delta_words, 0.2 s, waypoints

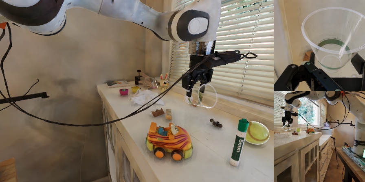R 251 171 551, 8 98 18, -92 14 -38, 69. Camera 263, 0 28 96, 100 1 0

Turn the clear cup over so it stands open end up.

R left 18 up 16 near 16 tipnear 12 ccw 4 tipright 7 open 1
